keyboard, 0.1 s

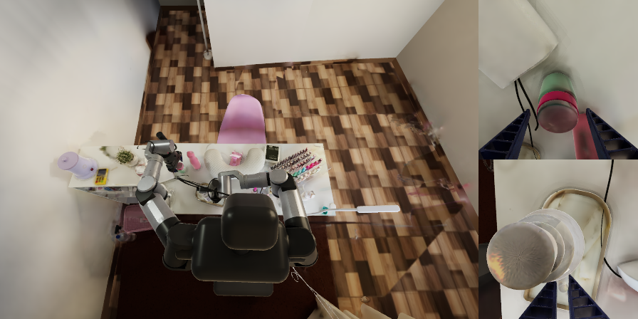R -168 1163 246, -38 93 2, 5 0 100, 14. L -405 1160 433, 0 100 0, 28 0 96, 72. Camera 1234, -1 92 38, 100 1 0

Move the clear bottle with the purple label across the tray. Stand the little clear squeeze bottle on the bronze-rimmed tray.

R> f1 x7 L> x7
